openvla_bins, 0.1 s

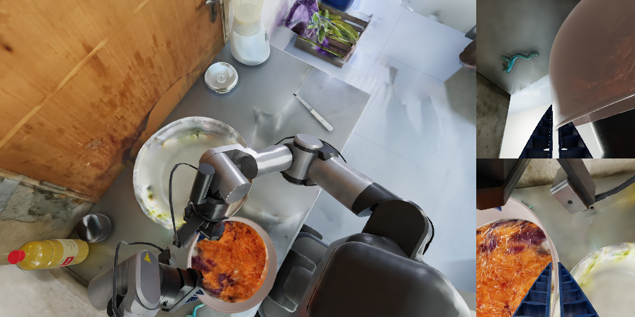R -118 231 727, -31 73 62, -81 -54 23, 8. L -105 380 689, 38 52 77, 75 -66 7, 5. Camera 965, 0 -31 -95

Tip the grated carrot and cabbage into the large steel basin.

128 126 126 129 126 130 0 127 126 127 129 127 130 0
